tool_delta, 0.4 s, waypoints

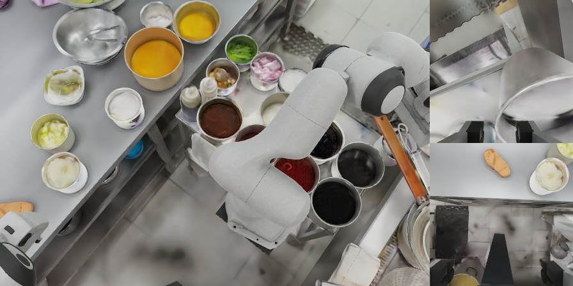R -441 949 20, 1 100 1, 59 -1 81, 78. L 608 1266 442, -47 85 -23, 43 -1 -90, 27. Camera 1306, 0 96 29, 100 0 0

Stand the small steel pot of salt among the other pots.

L500497526501503500500
